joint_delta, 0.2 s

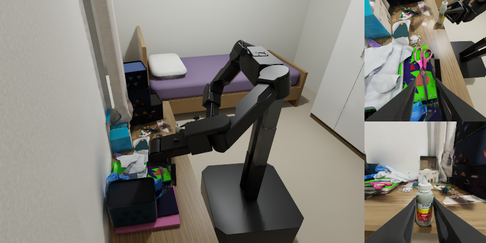R joints -22 24 87 -88 -66 -57 -55, 382 -75 52, 97 18 17, 18 -98 -1, 34. L joints 73 -38 -92 47 17 -72 25, 507 251 123, -6 -66 -75, -100 7 2, 40. Camera 496 1074 904, -9 -82 -56, -99 11 0

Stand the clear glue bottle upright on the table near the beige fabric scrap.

R498489495512499496501489 L500500500500500500500501
